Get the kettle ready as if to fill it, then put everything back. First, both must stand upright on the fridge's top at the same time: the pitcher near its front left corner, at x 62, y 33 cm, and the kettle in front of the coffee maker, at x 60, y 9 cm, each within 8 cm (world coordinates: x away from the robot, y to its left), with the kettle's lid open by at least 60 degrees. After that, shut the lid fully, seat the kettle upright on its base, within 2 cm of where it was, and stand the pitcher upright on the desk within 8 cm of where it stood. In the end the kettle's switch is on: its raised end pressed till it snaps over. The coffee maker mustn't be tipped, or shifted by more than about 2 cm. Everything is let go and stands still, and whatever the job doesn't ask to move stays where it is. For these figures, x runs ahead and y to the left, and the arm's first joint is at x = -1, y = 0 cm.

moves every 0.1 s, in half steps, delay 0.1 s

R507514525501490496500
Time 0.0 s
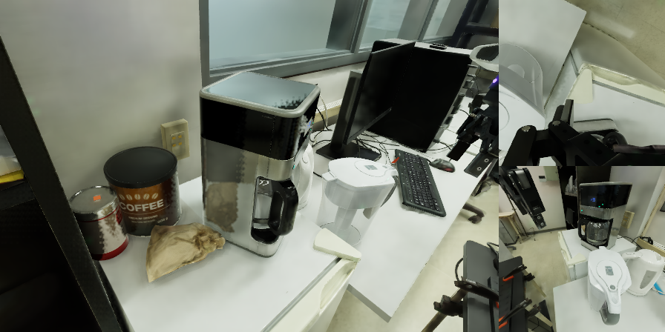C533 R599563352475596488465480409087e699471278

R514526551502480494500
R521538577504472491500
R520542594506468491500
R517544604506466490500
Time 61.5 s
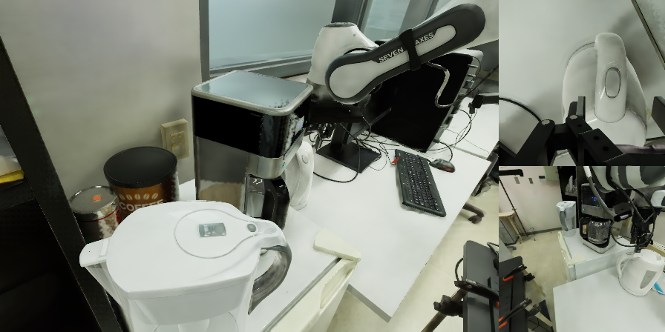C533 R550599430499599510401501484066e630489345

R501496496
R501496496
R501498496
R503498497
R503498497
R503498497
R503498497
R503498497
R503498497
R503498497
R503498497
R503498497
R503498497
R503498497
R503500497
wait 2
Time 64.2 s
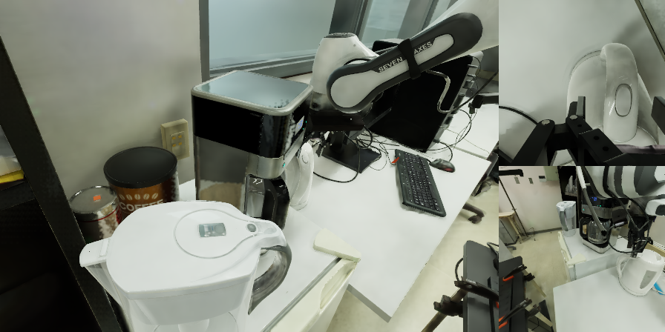C533 R553606428500600509401502485066e630490346

R481552516
R480542518
R480538518
R479534520
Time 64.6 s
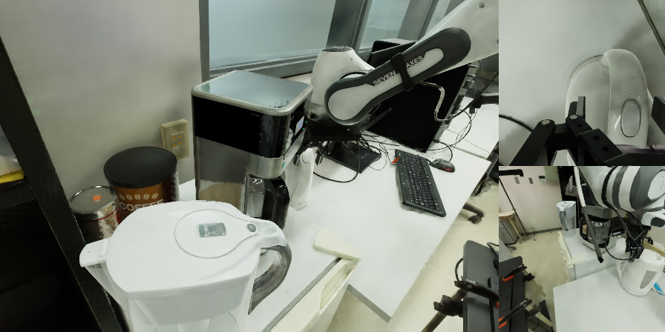C533 R553613428500600508401501485066e628493348

R479528520
R478528522
R478528523
R477530525
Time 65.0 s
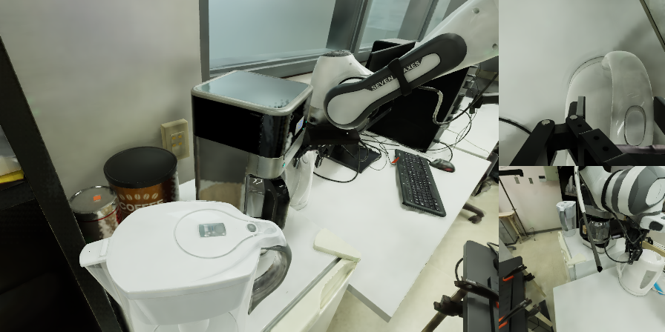C533 R553615428500600508401501485066e628494348

R477530525
R476526523
R476520523
R477516521
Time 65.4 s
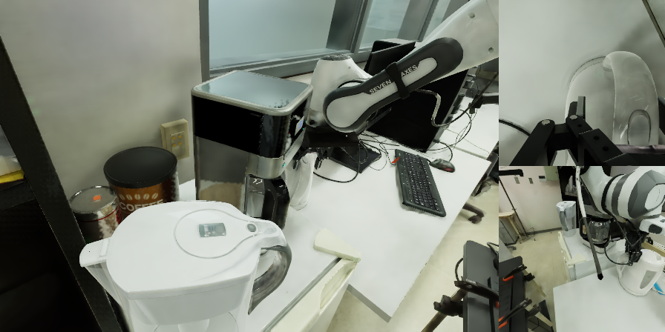C533 R553617428500600508401501485066e627495349

R477514521
R477514521
R480514518
R487512512
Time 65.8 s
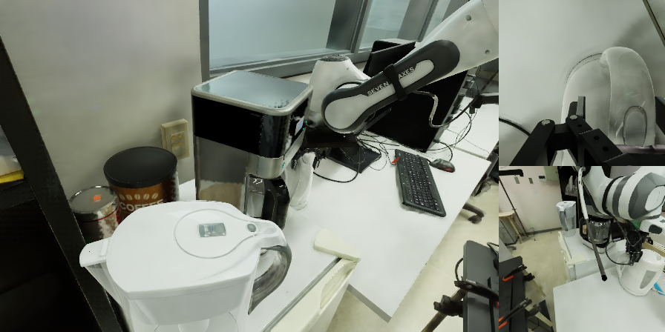C533 R551618430499600509401501485066e627497350

R493508508
R499502504
hold
R503494499
